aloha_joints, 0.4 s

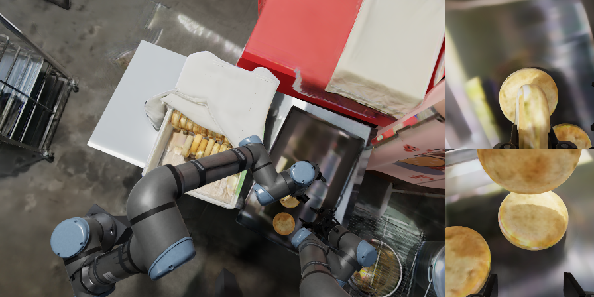R joints -98 -132 -120 -15 125 -83, 518 -351 57, 13 57 -81, 97 -24 -1, 63. L joints -121 -138 -77 -53 81 -18, 550 -239 134, -4 -15 -99, -24 -96 16, 26. Camera 321 -58 1346, 18 12 -98, 56 -83 0
[-2.118, -2.401, -1.336, -0.931, 1.421, -0.309, 0.30, -1.712, -2.303, -2.089, -0.255, 2.186, -1.454, 0.72]

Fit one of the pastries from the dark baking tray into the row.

[-2.167, -2.426, -1.252, -1.039, 1.568, -0.355, 0.30, -1.718, -2.297, -2.088, -0.261, 2.191, -1.460, 0.71]
